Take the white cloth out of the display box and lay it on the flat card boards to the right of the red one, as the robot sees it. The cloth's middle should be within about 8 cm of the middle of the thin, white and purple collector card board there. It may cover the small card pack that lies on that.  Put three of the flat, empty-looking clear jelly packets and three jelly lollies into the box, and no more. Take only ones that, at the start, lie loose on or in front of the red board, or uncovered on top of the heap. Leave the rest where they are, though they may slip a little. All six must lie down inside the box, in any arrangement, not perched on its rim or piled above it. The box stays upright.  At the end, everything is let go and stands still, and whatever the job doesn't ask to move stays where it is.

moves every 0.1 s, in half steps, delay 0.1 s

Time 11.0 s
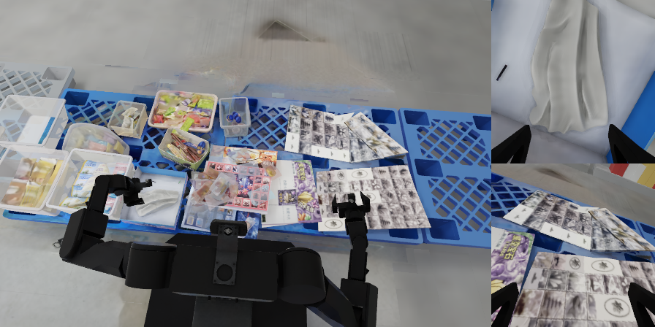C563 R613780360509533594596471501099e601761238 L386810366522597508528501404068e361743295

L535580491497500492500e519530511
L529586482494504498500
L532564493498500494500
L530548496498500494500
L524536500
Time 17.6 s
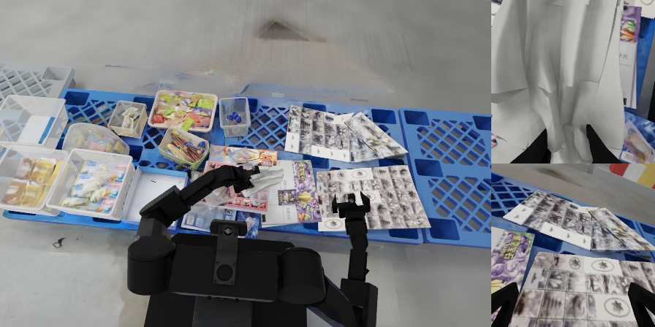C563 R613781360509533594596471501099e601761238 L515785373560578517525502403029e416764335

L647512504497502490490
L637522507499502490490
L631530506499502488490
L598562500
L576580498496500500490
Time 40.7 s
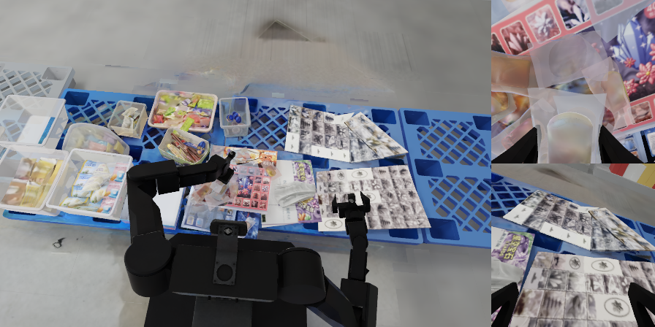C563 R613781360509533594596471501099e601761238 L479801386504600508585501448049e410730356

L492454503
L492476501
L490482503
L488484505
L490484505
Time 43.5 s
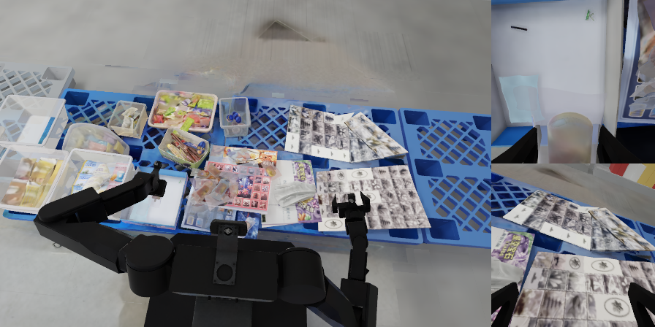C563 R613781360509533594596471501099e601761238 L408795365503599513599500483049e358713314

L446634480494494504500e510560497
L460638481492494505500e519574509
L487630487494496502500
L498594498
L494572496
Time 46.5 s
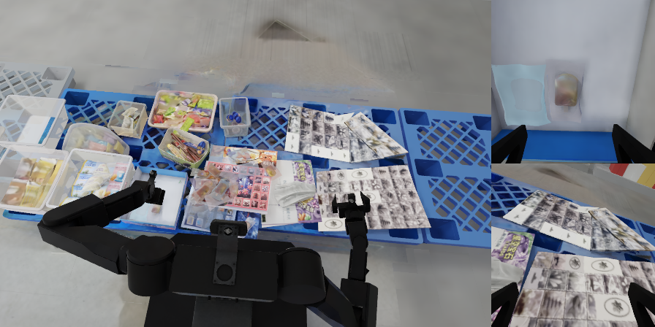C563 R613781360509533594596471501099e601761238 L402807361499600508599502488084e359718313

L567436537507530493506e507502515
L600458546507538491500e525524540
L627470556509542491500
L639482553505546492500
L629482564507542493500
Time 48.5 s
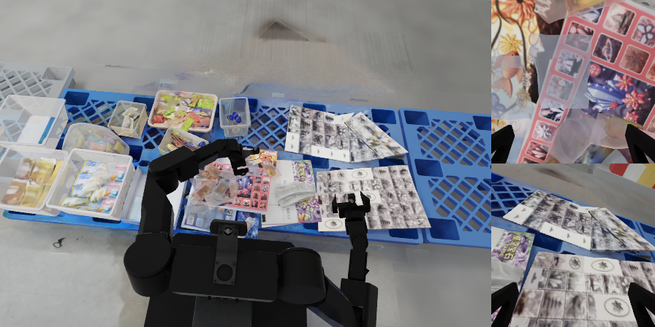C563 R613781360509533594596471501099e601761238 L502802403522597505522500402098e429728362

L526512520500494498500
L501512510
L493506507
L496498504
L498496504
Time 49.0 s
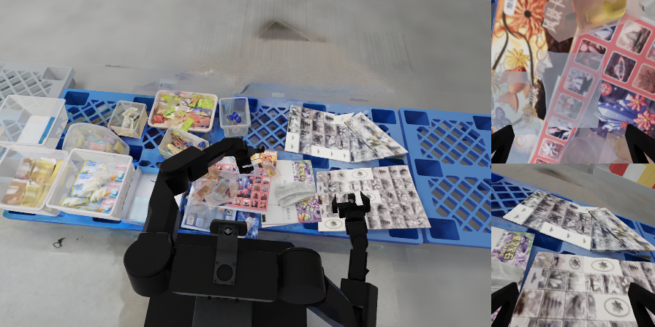C563 R613781360509533594596471501099e601761238 L506805407522597506523500403098e438729362

L498496504
L500496502
L500496502
L500496502
L500496502
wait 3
L502510500500500500495
L504522498500500500495
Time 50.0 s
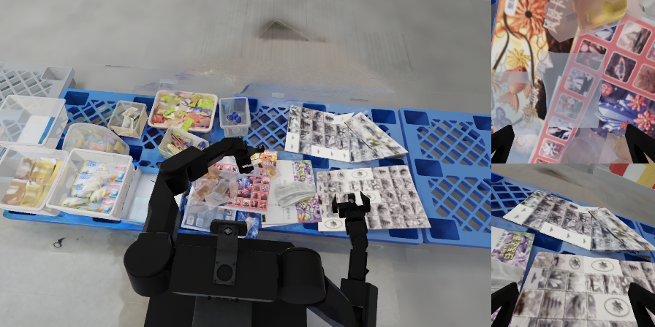C563 R613781360509533594596471501099e601761238 L506805407522597506523500403097e438729362

L509552493500500502492
L519578480
L516582477494500504500
L505566486
L496542506
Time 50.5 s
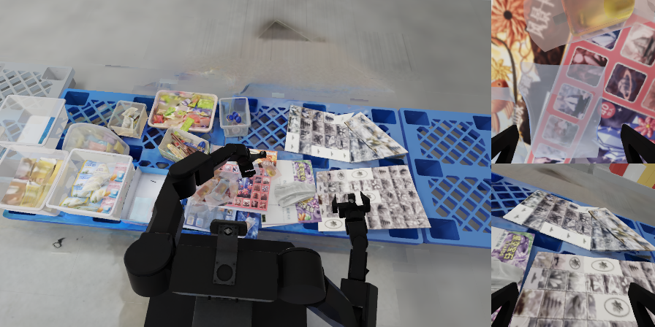C563 R613781360509533594596471501099e601761238 L510816405524597505523500403089e445733360

L493532511
L494524504
L498516498
L500510494
L499510492
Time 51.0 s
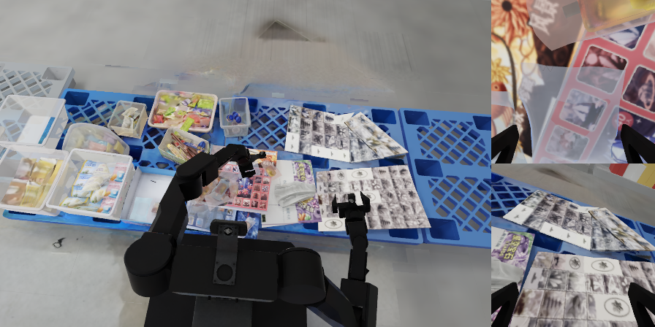C563 R613781360509533594596471501099e601761238 L509820408523597506525500403089e451734359

L501508492
L503508492
L503508492
L504504494
L500502498
hold
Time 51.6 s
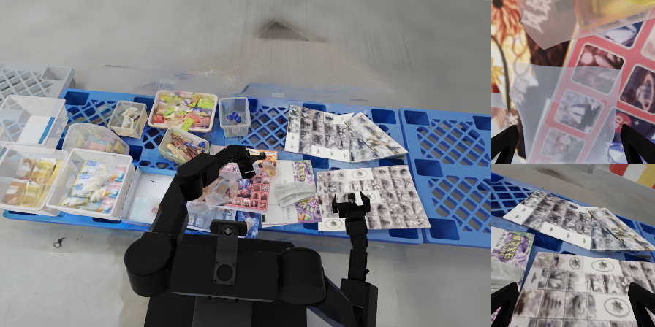C563 R613781360509533594596471501099e601761238 L509821407522597505524500403089e451734359

hold
L500500502502500500495
L500500502502500500495
L502498498500500498491
L498500500500500500491
L498500500500500500491
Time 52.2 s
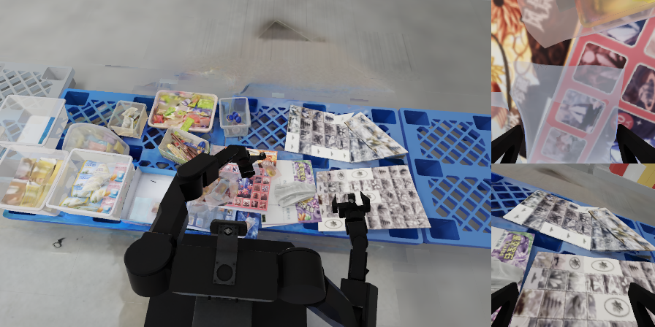C563 R613781360509533594596471501099e601761238 L509821407521597506524501403080e451734359

L498500500500500500491
L498500500500500500491
L500500500500500498491
L500500500500500500491
L500500498500500500495
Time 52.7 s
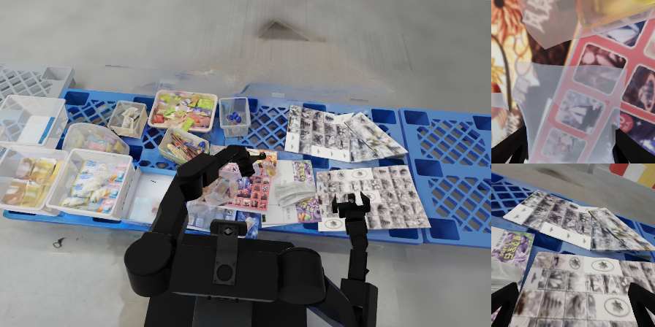C563 R613781360509533594596471501099e601761238 L509821407522597506524501403070e451734359

L502500498500500500495
L508492497500500500495
L510486499500500500505
L510458501
L506432506
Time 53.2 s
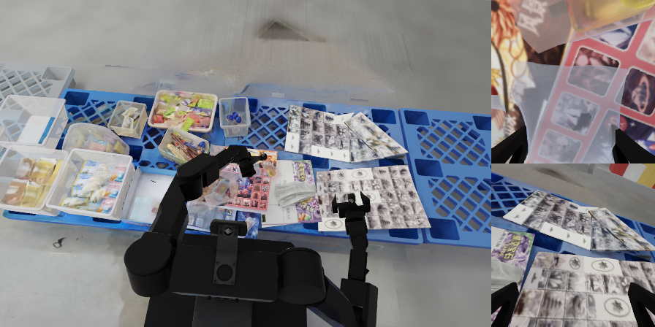C563 R613781360509533594596471501099e601761238 L510821405520598505523500403069e450734359

L501414512
L498404520504500496500
L501422518506500496500
L505446514506500496500
L500472506
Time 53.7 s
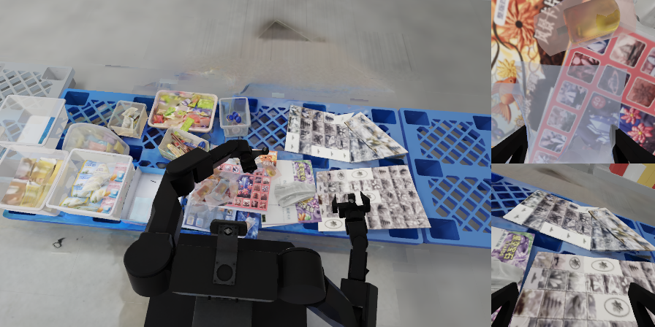C563 R613781360509533594596471501099e601761238 L511806405521598505523500403070e442730362

L497482512
L491486515
L491486517
L491486517
L491486517
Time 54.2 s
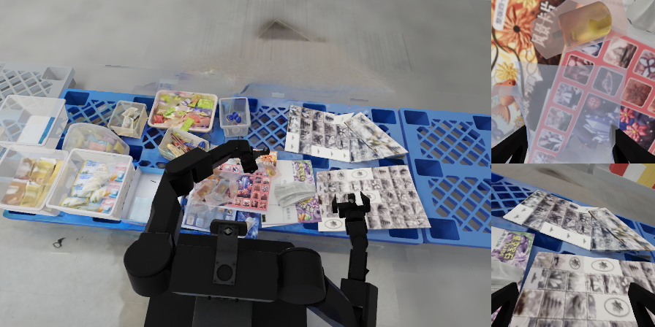C563 R613781360509533594596471501099e601761238 L512805404522598505522500403070e442730362

L493488515
L497492508
L498496502
L498500502
hold
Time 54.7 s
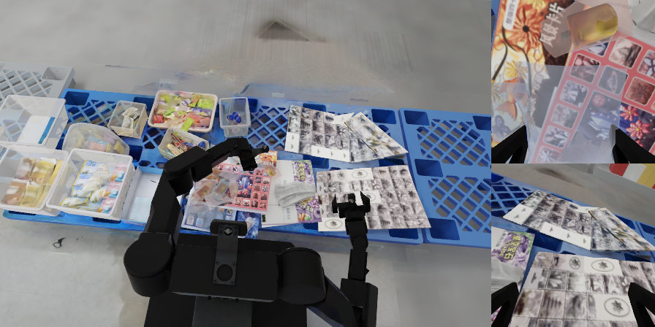C563 R613781360509533594596471501099e601761238 L511803406522597506524501403070e441729362

hold
hold
hold
hold
L496490498
L490480497
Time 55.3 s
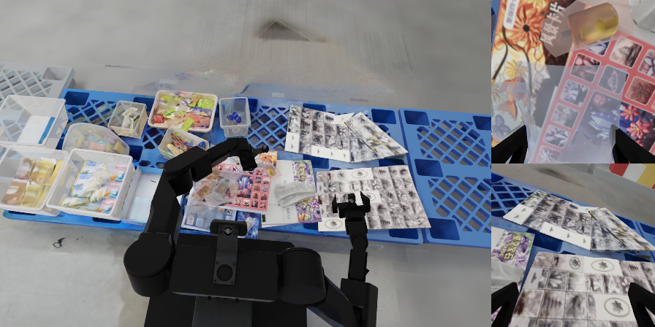C563 R613781360509533594596471501099e601761238 L511803406522597506524501403070e439728362

L465462495
L447448492
L413456487502486500500
L392470480504470500500
L381490463502470500500
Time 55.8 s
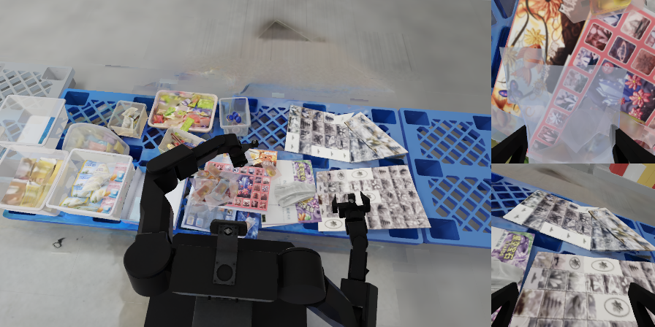C563 R613781360509533594596471501099e601761238 L495794407519598510535503406070e423726361

L382508451498470500500
L386518449498472500500e389530441
L384512455500472500500e395522438
L379508462500468500500
L375506462500468502500
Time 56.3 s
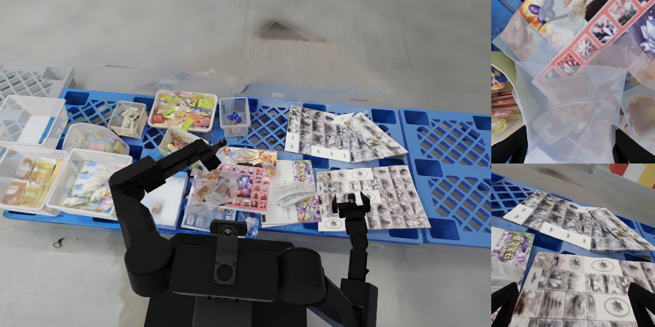C563 R613781360509533594596471501099e601761238 L462793402514597518563505423070e394728348

L377506464500466502500
L379510462500466502500
L379510464500468500500
L375510464498468502500
L371510466498464504500
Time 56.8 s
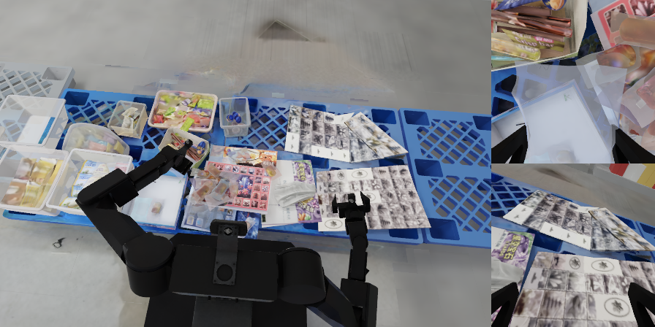C563 R613781360509533594596471501099e601761238 L429792396505597523585508448070e373725332

L375510466500464502500
L381516467500466502500e455494433
L383522467498464502500e463498439
L412534475498468502500
L430540481498474504500
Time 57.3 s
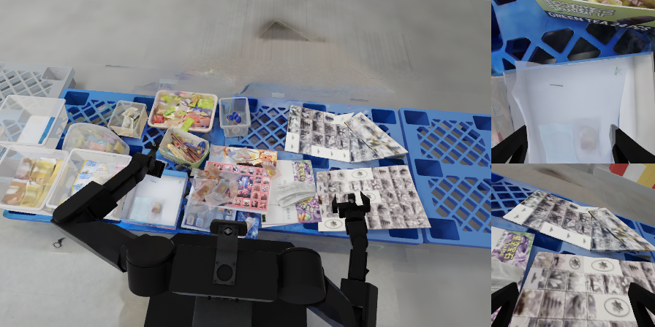C563 R613781360509533594596471501099e601761238 L399793391496597526597510478070e362722317

L447556484498486502500
L448570480496494500500
L450600480492496503500
L456624481492496505500
L474630482492496503500
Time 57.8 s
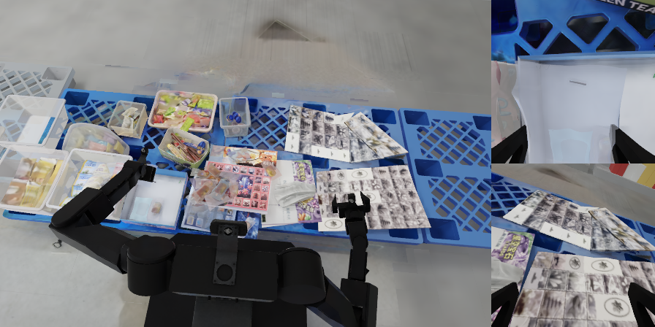C563 R613781360509533594596471501099e601761238 L387806391494596528598511486070e361725315

L502630478490500501500
L503598482492500501500e529558508
L497572484494498502500e522546502
L497554488
L503546490
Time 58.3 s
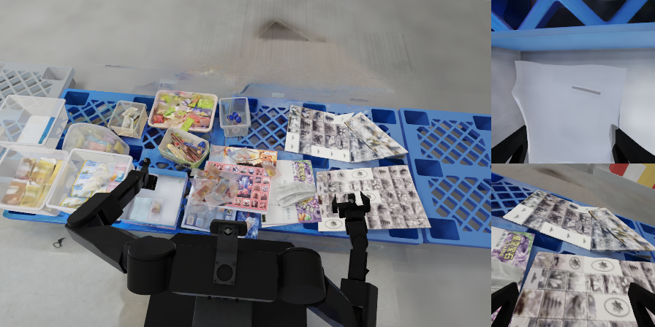C563 R613781360509533594596471501099e601761238 L384826389492596525598511487070e366735317

L507534489496500500514
L509528485496500500513
L509522487496502500509
L509522485
L509522487
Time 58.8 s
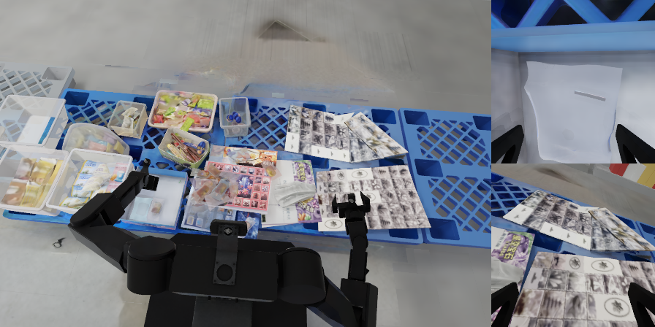C563 R613781360509533594596471501099e601761238 L384829390492596526599512487081e368737318

L509522487
L509518487
L505510492
L502504496
hold
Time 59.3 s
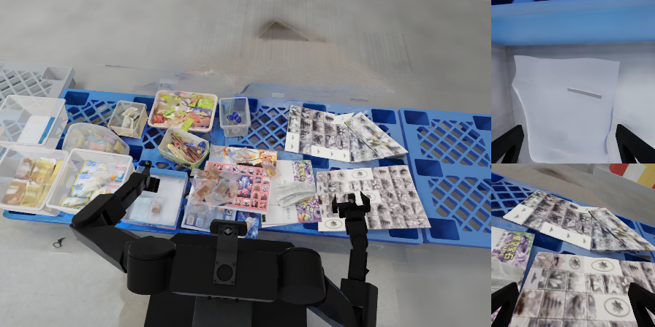C563 R613781360509533594596471501099e601761238 L385831388492597524598511487081e368738317

hold
L502490498
L502480498
L504448500
L508418503
L504380506
L507352515508500497500
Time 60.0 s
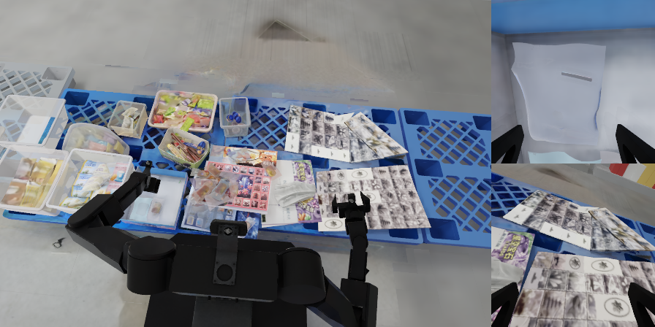C563 R613781360509533594596471501099e601761238 L386825385491598520598512486081e366735316

L541350517510506495495
L565364507510510497495
L604406490504528498491e496488498
L623432484500542498491e507504511
L637462479498542494491
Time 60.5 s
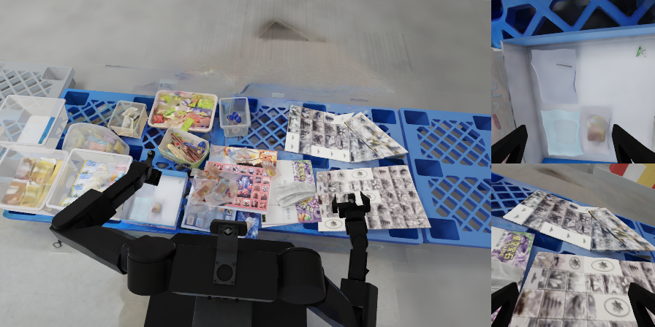C563 R613781360509533594596471501099e601761238 L397799383491598520597513478072e361726314

L653480478498542494494
L657484476498542494500
L648484474498542496500
L642484473496540498500
L640482475498538496500
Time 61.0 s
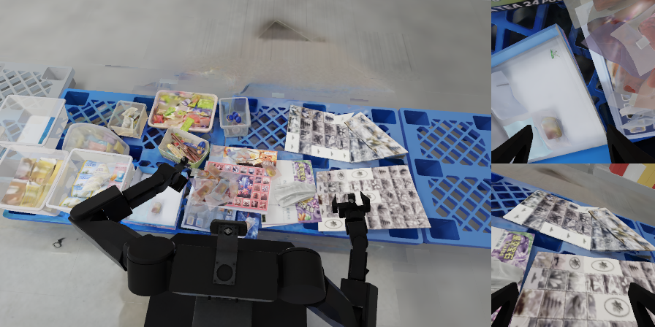C563 R613781360509533594596471501099e601761238 L430798376498599515584510447064e370733324

L623482480500532496500
L597482482500528498500e549490560
L563484489500520498500e532472550
L538480499502514500500
L520486500
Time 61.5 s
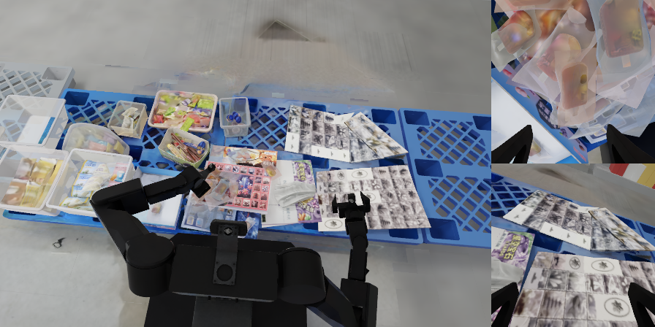C563 R613781360509533594596471501099e601761238 L453797372501599512570508429064e381736336

L512490497
L506488502
L504488502
L504488502
L504488502
L504490502
L502492502
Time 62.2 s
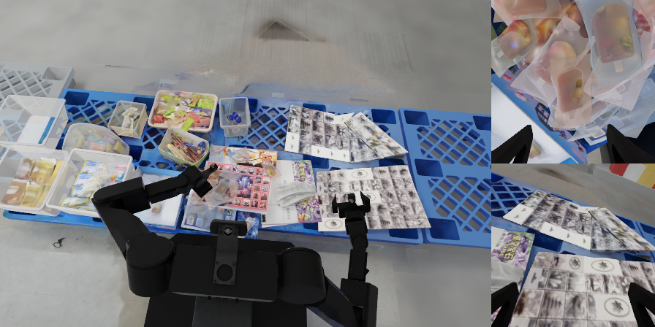C563 R613781360509533594596471501099e601761238 L455796372502599512569508428064e382735337

hold
hold
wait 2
L500504498502498502495
L500508496504498506495
L503520492511500511500
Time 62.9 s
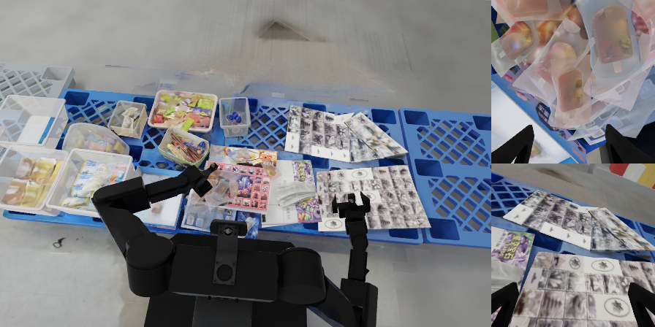C563 R613781360509533594596471501099e601761238 L455796372501599514570509429061e383735338

L511528485515502515500e530494528
L518538474516502519500e543498537
L515534481522506524500
L517528485515504515500
L513528483509502511500
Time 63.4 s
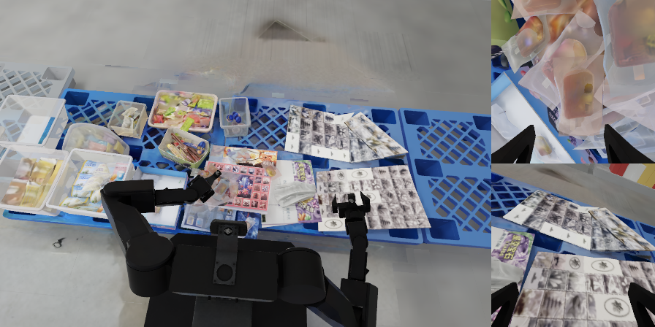C563 R613781360509533594596471501099e601761238 L455802371485594531567533433060e390736343

L502532494505500508500e528496522
L501544492e526492520
L493532513
L490526527
L490528521
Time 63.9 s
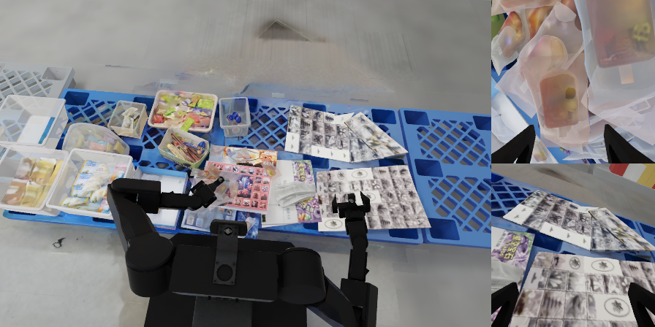C563 R613781360509533594596471501099e601761238 L456808369482592534564537433060e395736346

L493528517e513498509
L497520510e513496511
L497508510
L499502512
L499504510
